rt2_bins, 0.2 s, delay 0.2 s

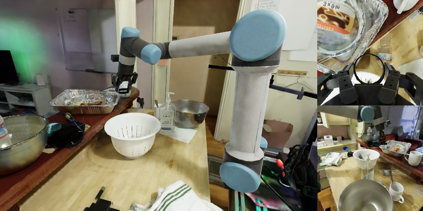R 609 -132 291, 26 -22 -94, -62 -78 1, 56. Camera 247 613 529, 20 -91 -37, -97 -23 4

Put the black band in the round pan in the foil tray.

0 155 138 117 128 128 122 206
